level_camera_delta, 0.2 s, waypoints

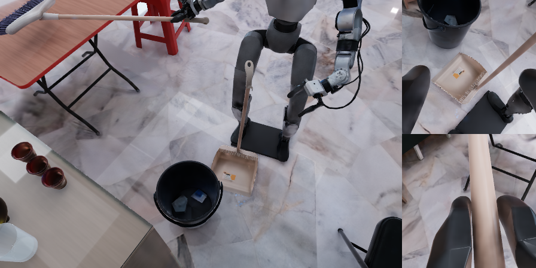R -146 748 1050, -88 47 -4, -5 0 100, 19. L 318 832 637, -74 66 -13, -38 -24 89, 68. Camera 1501, -3 85 53, 100 4 0

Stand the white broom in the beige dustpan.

R501501500500500499481 L500500500500500500502
